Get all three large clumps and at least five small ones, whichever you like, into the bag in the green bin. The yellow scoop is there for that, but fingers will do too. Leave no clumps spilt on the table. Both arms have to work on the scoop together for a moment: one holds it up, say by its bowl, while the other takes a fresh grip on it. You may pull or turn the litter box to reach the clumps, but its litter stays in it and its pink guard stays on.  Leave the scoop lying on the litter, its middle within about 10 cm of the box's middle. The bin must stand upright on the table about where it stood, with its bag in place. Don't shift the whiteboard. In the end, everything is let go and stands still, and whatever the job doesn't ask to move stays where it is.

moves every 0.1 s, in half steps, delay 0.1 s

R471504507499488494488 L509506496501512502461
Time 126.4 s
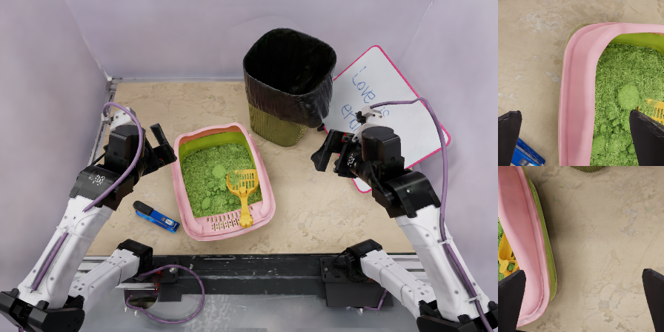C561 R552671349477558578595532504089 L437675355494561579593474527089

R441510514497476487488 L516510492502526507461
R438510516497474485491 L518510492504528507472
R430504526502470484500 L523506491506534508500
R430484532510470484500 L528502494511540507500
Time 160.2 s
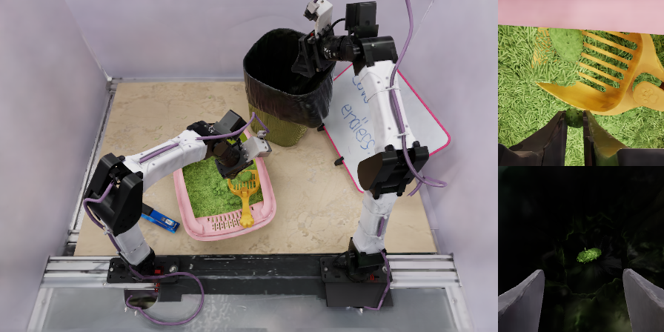C561 R534651416435548558567501574059 L490712357536592513534500406013

L509556498
L502540499
L502524500
L499516498
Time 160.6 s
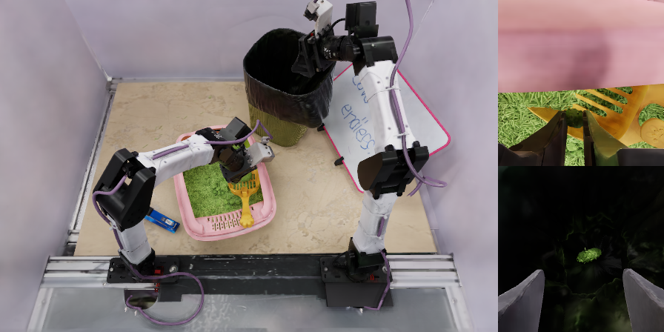C561 R534651416435548558567501574059 L492719357536592513534499406013

L497514495500498502514
L494514492499498504509
L492514490497498503508
L492514490
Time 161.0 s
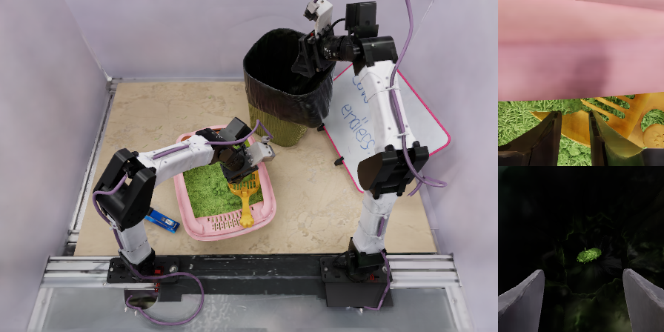C561 R534651416435548558567501574059 L492719358538592514534500406023

L494514492
L495508495
L499504498
L496476499
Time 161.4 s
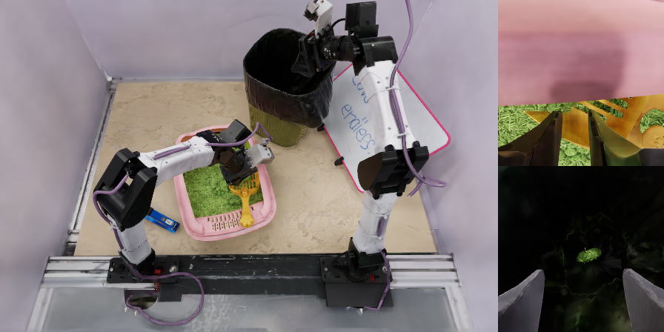C561 R534651416435548558567501574059 L492721357536592513535499406022

L492448498
L468430507498500508509
L444414517497500512509
L422406526498500516507
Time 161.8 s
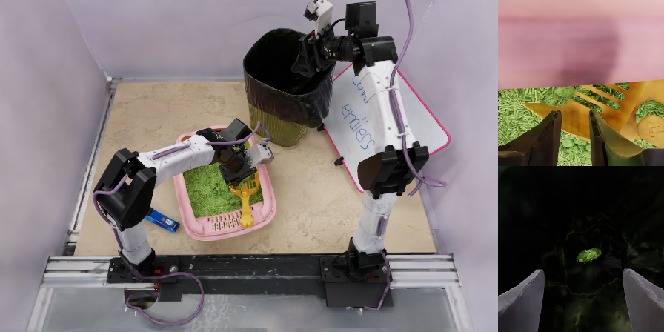C561 R534651416435548558567501574059 L491718357534593511535498406027

L403410526495502519500
L394412522495502521500
L395412516492506523500
L423434504494506517500
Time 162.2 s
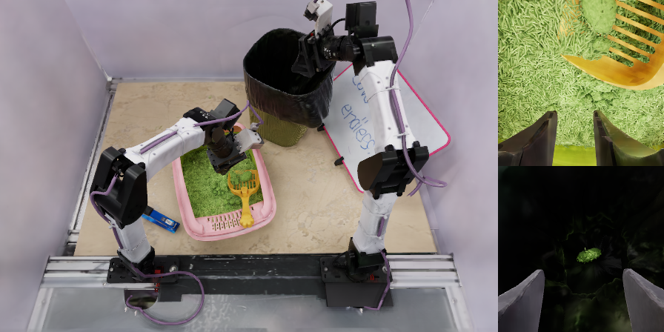C561 R534651416435548558567501574059 L480708363526596510538499407030

L448456494495508513500
L471478485496508509500
L481482487497506505500
L487482495
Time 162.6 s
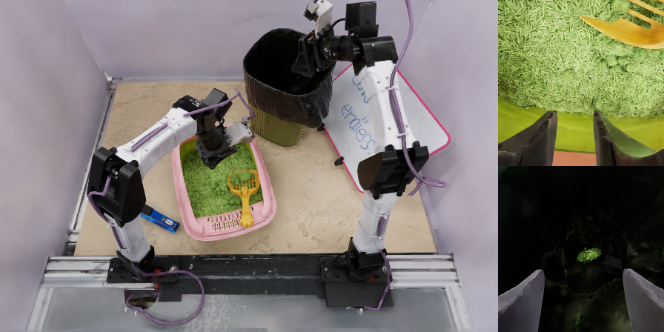C561 R534651416435548558567501574059 L473703363521598508537499407030

L488482497
L492482498
L498482500
L498486501
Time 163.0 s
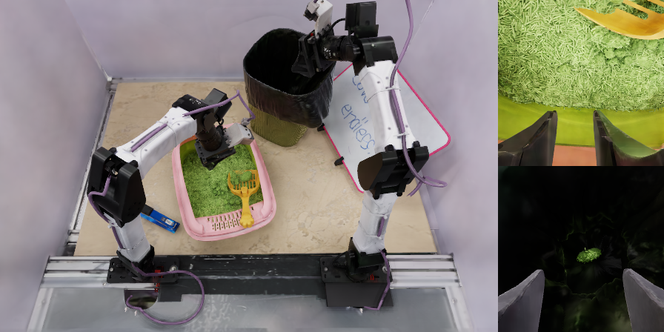C561 R534651416435548558567501574059 L472703362519598506535499406030

L500488502
L500492502
L500494502
L500496502
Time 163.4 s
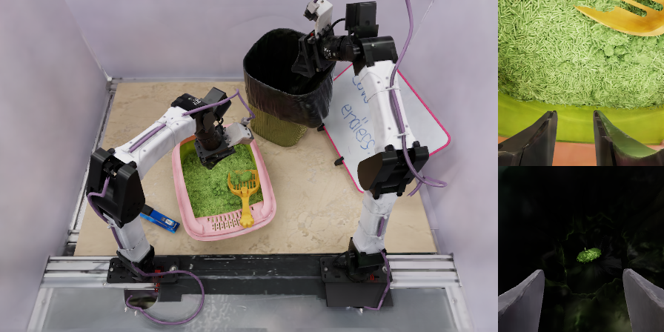C561 R534651416435548558567501574059 L472701362520598506534499406030

hold
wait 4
L488528505497494503500
L475554510496488507500
L475556510496488507500
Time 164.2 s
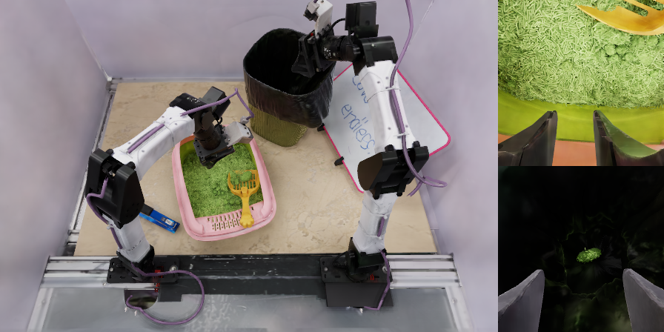C561 R534651416435548558567501574059 L471701363520598507535500406030

L471578507493486513500
L477588509492482515500
L485582504493486513500
L485598503490484514500
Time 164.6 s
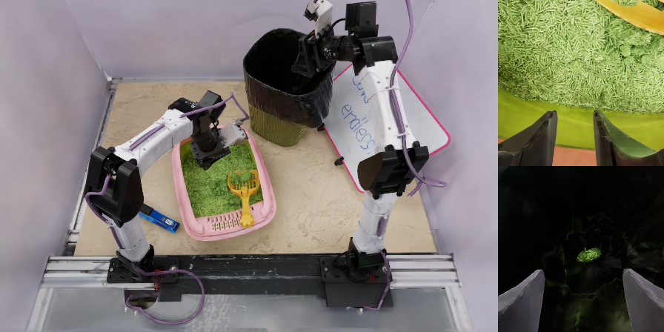C561 R534651416435548558567501574059 L467708364516598508541501409030

L487604501490482514500
L489588502491484512500
L492586498491488510500
L494576499494492507500
